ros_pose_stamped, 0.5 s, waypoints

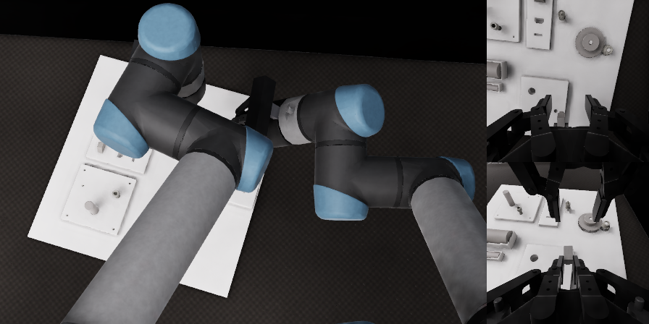R 589 61 103, 10 70 -71, 99 -14 0, 11. L 611 128 136, 0 0 -100, 99 -14 0, 44. Camera 239 20 1111, 28 1 -96, 4 -100 0
right_pose: {position: {x: 0.5889, y: 0.0611, z: 0.1034}, orientation: {x: -0.696, y: -0.607, z: -0.290, w: 0.251}}
right_gripper: {position: 0.0114}
left_pose: {position: {x: 0.6109, y: 0.1284, z: 0.1359}, orientation: {x: -0.754, y: -0.656, z: 0.000, w: 0.002}}
left_gripper: {position: 0.0442}

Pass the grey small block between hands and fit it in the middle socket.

right_pose: {position: {x: 0.5891, y: 0.0608, z: 0.1034}, orientation: {x: -0.697, y: -0.606, z: -0.290, w: 0.251}}
right_gripper: {position: 0.0000}
left_pose: {position: {x: 0.5928, y: 0.0876, z: 0.1427}, orientation: {x: -0.754, y: -0.657, z: 0.000, w: 0.002}}
left_gripper: {position: 0.0443}
